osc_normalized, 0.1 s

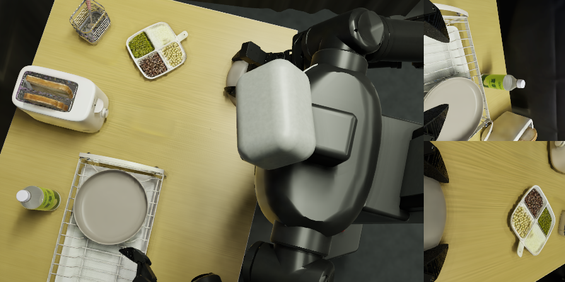R 230 -286 14, 68 0 -73, 0 -100 0, 92. L 377 340 232, 78 -21 -58, -25 -97 1, 92. Camera 157 181 1353, 5 -18 -98, -97 -25 0

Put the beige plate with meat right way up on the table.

[-0.030, 0.000, 0.004, 0.000, 0.000, 0.000, -1.00, 0.000, 0.000, 0.000, 0.000, 0.000, 0.000, -1.00]
